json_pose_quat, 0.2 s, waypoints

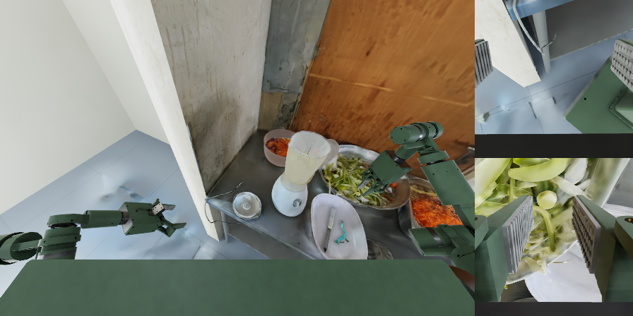R 508 -583 155, 0 0 -100, -100 -7 0, 31. L 383 236 160, 37 -44 -82, -77 -64 0, 85. Base. Head 0 48. Camera 113 -1 804, 68 0 -74, 0 -100 0
{"right": {"position": [0.508, -0.583, 0.155], "rotation": [0.002, -0.730, 0.683, -0.001], "gripper": 0.031}, "left": {"position": [0.383, 0.236, 0.160], "rotation": [0.126, 0.864, -0.404, 0.273], "gripper": 0.085}, "base": [0.000, 0.000, 0.000], "head": [0.000, 0.837]}

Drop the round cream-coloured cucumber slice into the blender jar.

{"right": {"position": [0.511, -0.586, 0.146], "rotation": [0.002, -0.729, 0.684, -0.001], "gripper": 0.032}, "left": {"position": [0.382, 0.236, 0.160]}, "head": [0.000, 0.835]}
